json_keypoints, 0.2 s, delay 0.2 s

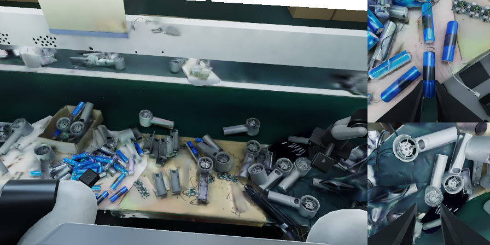R 411 -379 167, 1 0 -100, 56 83 0, 33. L 273 300 27, 48 -27 -84, -50 -87 0, 17. Camera -24 10 758, 68 3 -73, 8 -100 3
{"right": {"points": [410.3, -379.5, 286.7, 396.4, -401.6, 166.5, 426.0, -357.3, 166.8]}, "left": {"points": [215.8, 332.7, 127.6, 263.7, 284.1, 27.3, 282.0, 315.9, 27.3]}}

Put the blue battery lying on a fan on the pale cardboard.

{"right": {"points": [410.2, -379.5, 286.4, 395.7, -402.6, 166.3, 426.6, -356.4, 166.6]}, "left": {"points": [214.8, 331.0, 118.6, 267.4, 288.7, 18.8, 277.5, 306.0, 18.8]}}
